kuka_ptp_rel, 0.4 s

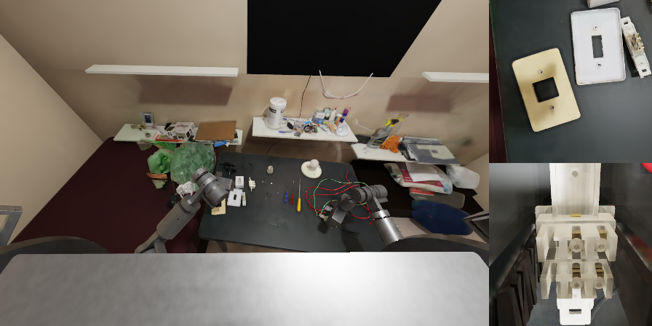R joints 92 -65 -81 -92 17 98 -40, 376 -473 32, 0 0 -100, 76 -65 0, 30. L joints 67 109 -55 -86 22 102 -34, 483 119 229, 40 -9 -91, -22 -97 0, 96. Torso joints 171. Base. Camera 62 1 953, 61 0 -79, 0 -100 0

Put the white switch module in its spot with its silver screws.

R: PTP_REL {A1 1.15, A2 0.70, A3 0.78, A4 -5.46, A5 0.77, A6 6.68, A7 0.82}
R: GRIP(0.0)
